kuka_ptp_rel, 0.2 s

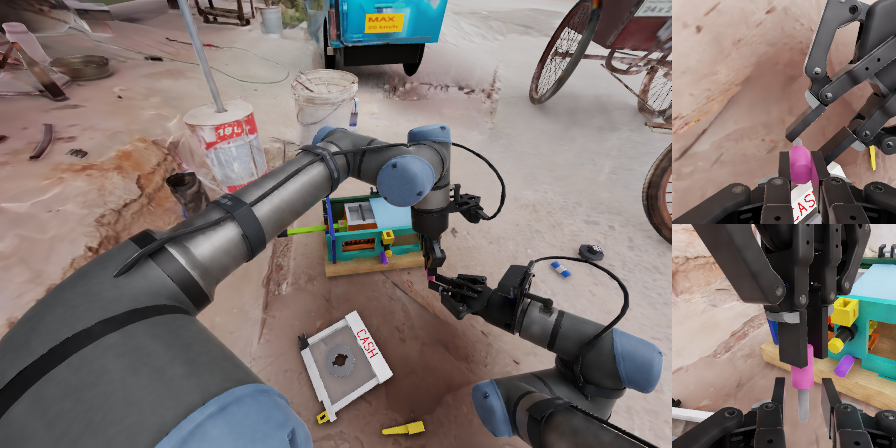R joints -78 -85 -157 34 124 -7, 378 -210 226, 60 70 -39, 70 -70 -17, 27. L joints -121 -113 -73 -97 70 58, 400 -194 250, -36 -19 -91, -93 0 36, 16. Camera 94 4 750, 66 6 -75, 6 -100 -3

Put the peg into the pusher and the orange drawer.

R: PTP_REL {A1 -7.40, A2 7.57, A3 -0.27, A4 -10.11, A5 6.43, A6 -4.64}
R: GRIP(27.2)
L: PTP_REL {A1 2.77, A2 0.80, A3 -0.16, A4 1.33, A5 3.14, A6 1.67}
L: GRIP(0.0)
